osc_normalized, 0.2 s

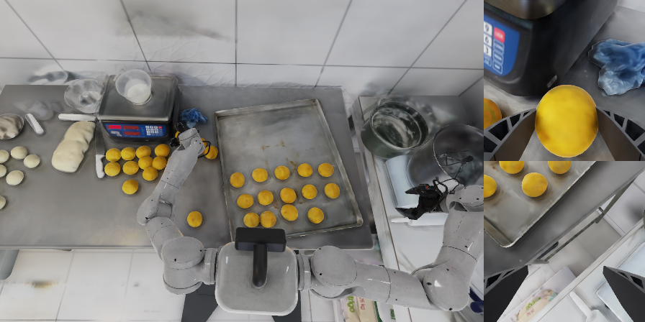R 284 -607 155, 27 34 -90, 79 -61 0, 88. L 601 370 39, 53 40 -75, 60 -80 -1, 68. Camera -14 49 1135, 41 1 -91, 5 -100 1

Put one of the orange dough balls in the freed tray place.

[0.000, 0.000, 0.000, 0.000, 0.000, 0.000, -1.00, -0.001, 0.001, 0.139, 0.000, 0.000, 0.000, -0.44]
